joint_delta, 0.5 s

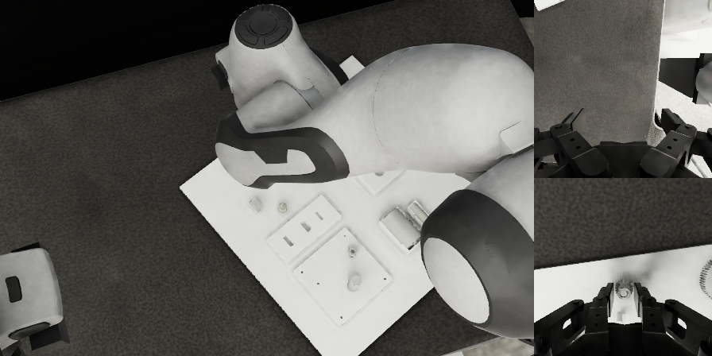R joints 6 34 9 -112 -10 146 -38, 592 -93 36, 0 -1 -100, 25 -97 1, 24. L joints 0 -41 1 -154 -1 112 45, 322 256 310, -3 -2 -100, -100 -3 3, 85. Camera 163 41 1033, 34 -11 -93, -30 -95 0

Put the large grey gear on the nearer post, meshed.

R491470506496508474489517
